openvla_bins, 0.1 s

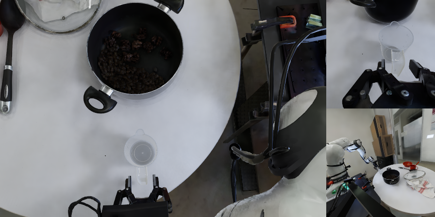R -51 175 991, -5 -63 77, 100 -5 2, 56. Camera 1080, 0 -18 -98

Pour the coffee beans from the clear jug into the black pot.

128 135 110 128 128 128 161
